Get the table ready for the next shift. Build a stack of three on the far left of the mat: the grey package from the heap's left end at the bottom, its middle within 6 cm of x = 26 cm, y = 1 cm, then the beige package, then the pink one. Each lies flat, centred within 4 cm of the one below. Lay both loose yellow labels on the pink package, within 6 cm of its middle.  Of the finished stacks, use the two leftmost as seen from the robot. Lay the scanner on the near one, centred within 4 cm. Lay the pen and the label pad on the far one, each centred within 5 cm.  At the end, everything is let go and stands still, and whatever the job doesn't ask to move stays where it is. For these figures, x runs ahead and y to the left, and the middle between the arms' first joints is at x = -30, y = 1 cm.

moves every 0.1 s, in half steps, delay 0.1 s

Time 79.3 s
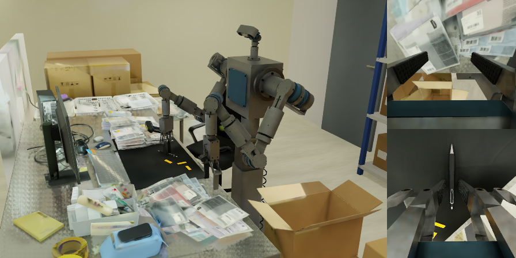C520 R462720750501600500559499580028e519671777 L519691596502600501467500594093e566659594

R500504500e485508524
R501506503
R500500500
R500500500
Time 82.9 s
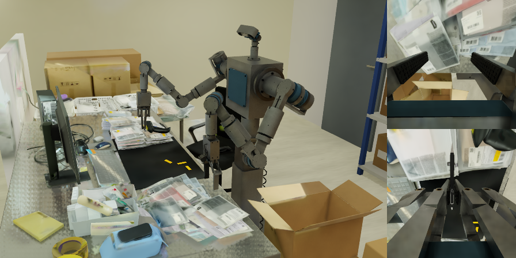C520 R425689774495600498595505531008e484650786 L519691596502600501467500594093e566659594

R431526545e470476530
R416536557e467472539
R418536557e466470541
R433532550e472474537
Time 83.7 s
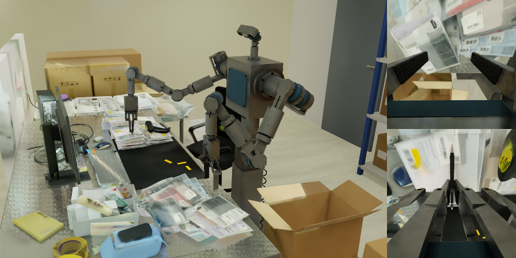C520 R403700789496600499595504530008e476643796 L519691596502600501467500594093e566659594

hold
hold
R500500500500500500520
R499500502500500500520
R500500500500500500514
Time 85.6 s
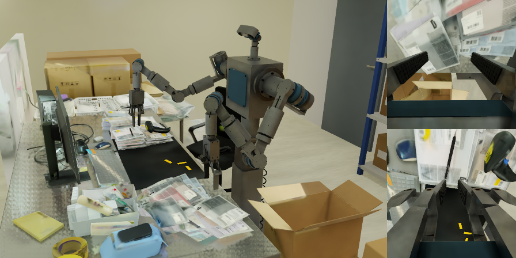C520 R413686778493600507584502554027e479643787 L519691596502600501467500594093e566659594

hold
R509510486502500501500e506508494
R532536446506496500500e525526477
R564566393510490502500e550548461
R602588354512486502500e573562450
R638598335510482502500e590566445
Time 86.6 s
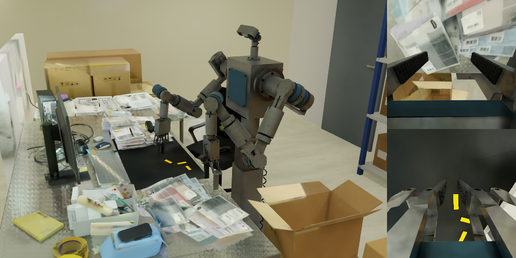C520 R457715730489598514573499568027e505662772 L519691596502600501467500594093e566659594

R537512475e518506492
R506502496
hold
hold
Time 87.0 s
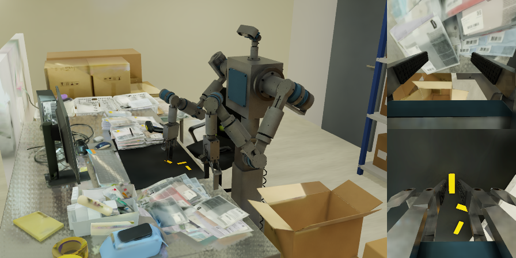C520 R465717724489598513571499570027e510664770 L519691596502600501467500594093e566659594

hold
R500502500
R500504500
R500506500
R500506500e486502514
R500506500e482500515
R497504501500498500500
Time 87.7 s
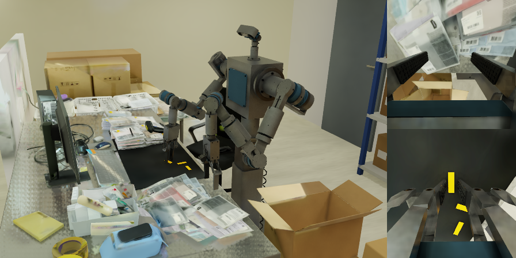C520 R465719724489599513571498570027e509664771 L519691596502600501467500594093e566659594

R500504500
R500504500
hold
R500504500e484500514
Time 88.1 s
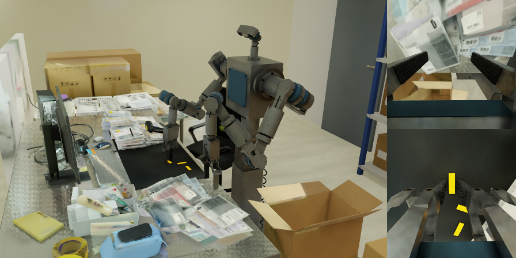C520 R465719724489599513571499570027e508664772 L519691596502600501467500594093e566659594

R500506500e482500515
R497504501
R500504500
R500500500
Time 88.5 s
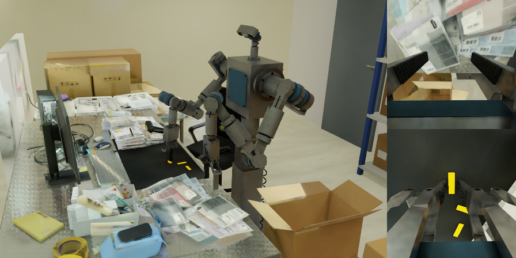C520 R465720724489599513571499571027e506664774 L519691596502600501467500594093e566659594

R500500500
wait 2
R500500500500500500495
R500500500500500500495
R500500500500500500494
R500500500500500500494
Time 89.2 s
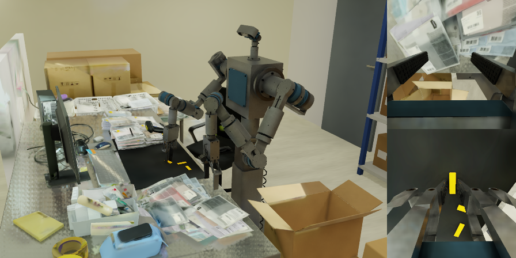C520 R465720723489599512571499571023e506664774 L519691596502600501467500594093e566659594

R500500500500500500494
R500500500500500500494
R500500500500500500494
R500500500500500500494
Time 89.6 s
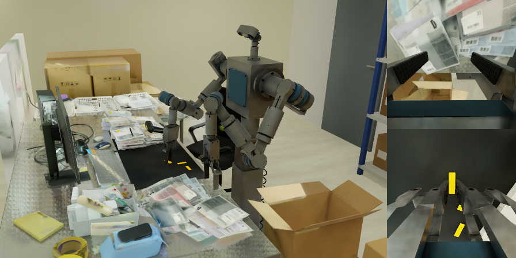C520 R465720723489599512571499571015e506664774 L519691596502600501467500594093e566659594

R500500500500500500495
R500500500500500500495
R500500500500500500495
R500488500500500500507
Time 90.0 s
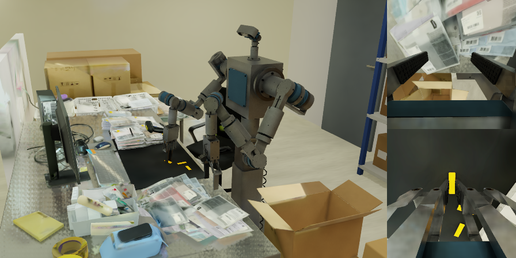C520 R465720723489599512571499571014e506664774 L519691596502600501467500594093e566659594

R500476500
R470460525500492500500
R442446549500486500500
R432442558500486500500
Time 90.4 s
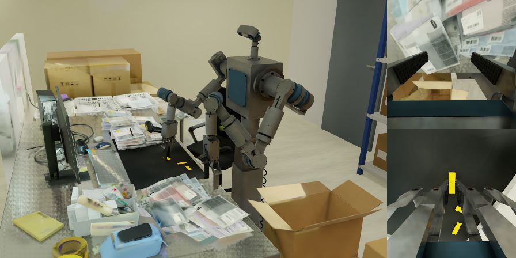C520 R461714727489599513568498574014e502662775 L519691596502600501467500594093e566659594

R432442558500486500500
R432444558499486502500
R432444558499486502500
R432442558500486500500
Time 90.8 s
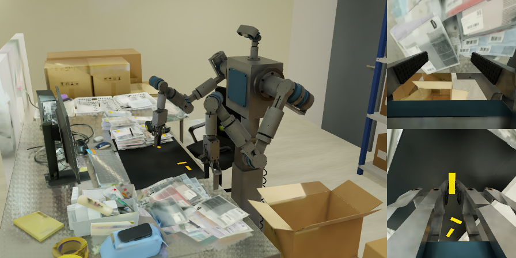C520 R446701740487599511558499581014e490657784 L519691596502600501467500594093e566659594

R431442560500486500500
R431442560500486500500
R432442558500486500500
R432442558500486500500e466460524
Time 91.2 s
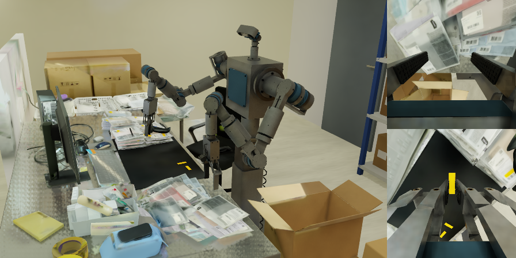C520 R432689752486599509548499588014e480648792 L519691596502600501467500594093e566659594

R432442558500486500500e470458519
R463466531
R491490507
hold
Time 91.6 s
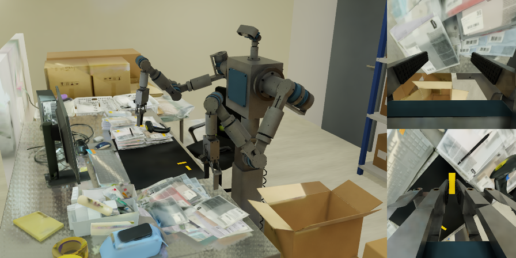C520 R421679761485599508541499591014e474641795 L519691596502600501467500594093e566659594

hold
R483506505497502501500e502502501
R440520525495504502500e501502503
R399540557495506502500e500500506
R386562586497506501500e499500508
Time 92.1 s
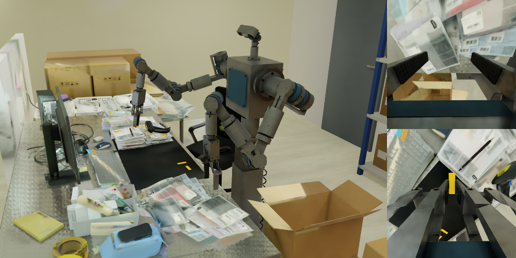C520 R415681763485599506542501591014e474641795 L519691596502600501467500594093e566659594

R399580602502500501500e501500509
R430580594505496498500e501500509
R465556562e500498506
R487522523e499500502
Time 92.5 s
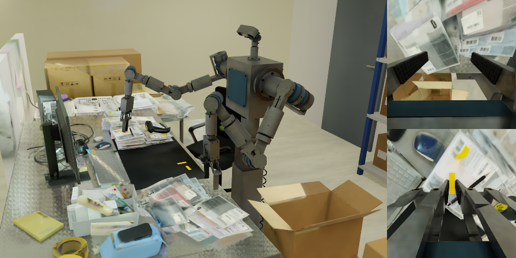C520 R394698784485599507541500591014e474641797 L519691596502600501467500594093e566659594

R499504504
hold
hold
hold
R500500500500500500514
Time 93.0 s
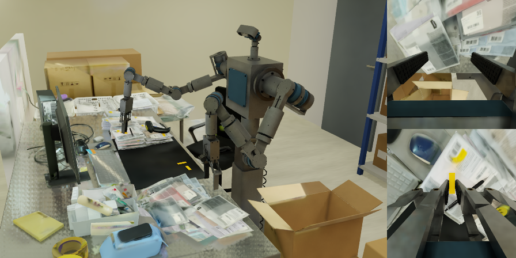C520 R393700786485599507542500591014e474641798 L519691596502600501467500594093e566659594

R500500500500500500514
R500500500500500500510
hold
hold
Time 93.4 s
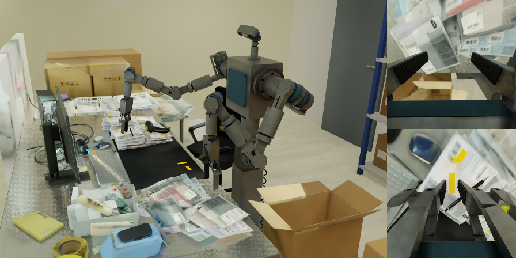C520 R393700786485599507542500591026e474641798 L519691596502600501467500594093e566659594

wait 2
R500484500
R500470500
R512452490
R527440478
R533438474
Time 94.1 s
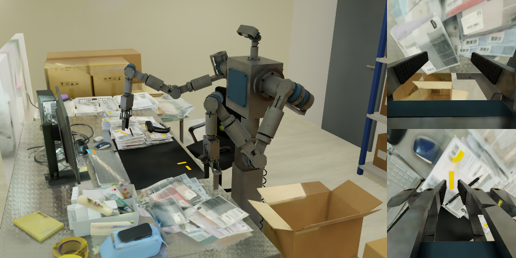C520 R394694786486599507542499591026e474640797 L519691596502600501467500594093e566659594

R535438474
R518464485
R503492497
hold
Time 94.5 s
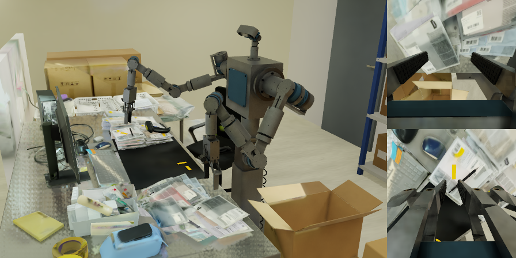C520 R400682781485599507541500591026e473637794 L519691596502600501467500594093e566659594

hold
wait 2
L488500498491502497460
L477502494483502494460
L473504492481504493460
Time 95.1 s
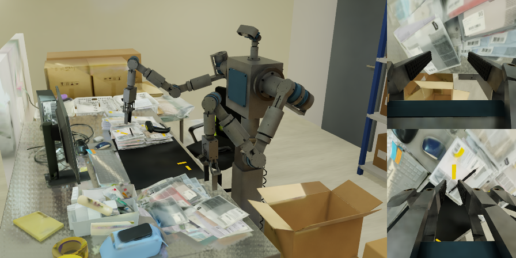C520 R400682781485599507541500591026e473637794 L517691595504600496468505594072e565658593

L484502496489502496468e492480480
L492504497487502500485e504486478
L494510494480506501500
L491514495478506501500
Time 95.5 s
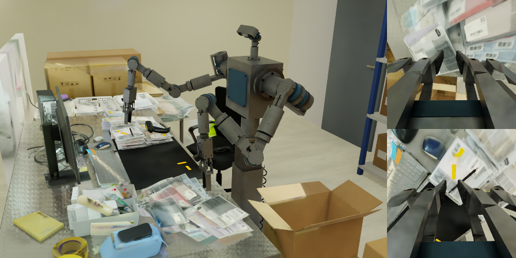C520 R400682781485599507541500591026e473637794 L514692594506599486469515594029e563654591

L491514495478504501500
L496510499475502504500
L503506503470498506500e496500501
L505504504468498506500e493498502
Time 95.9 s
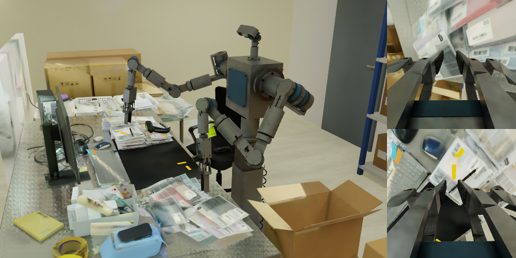C520 R400682781485599507541500591026e473637794 L512694594503594466471533590029e562655592

L504502501468500506500
L507502505473500503500
L512500507477502498500
L515498505479502499500
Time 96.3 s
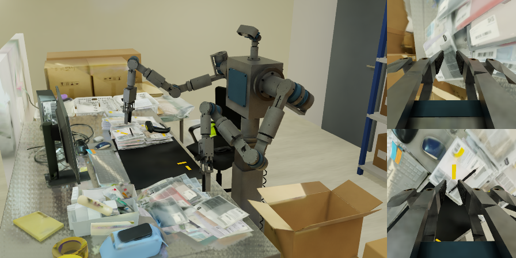C520 R400682781485599507541500591026e473637794 L514695594500584446469551580029e560656595

L513500505479502499500
L518500509477502498500e498526540
L523498513475500497500e501534549
L523500513477498498500
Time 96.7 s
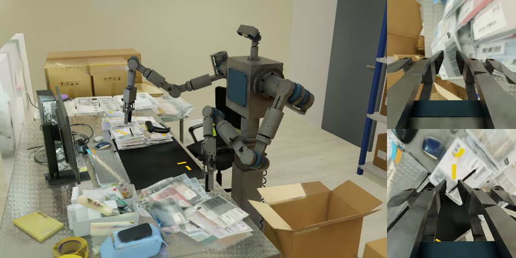C520 R400682781485599507541500591026e473637794 L517694595501574432470565570029e560660601

L523500508482500498500
L526502503484500496500
L529502502486500497500
L529502502486500497500
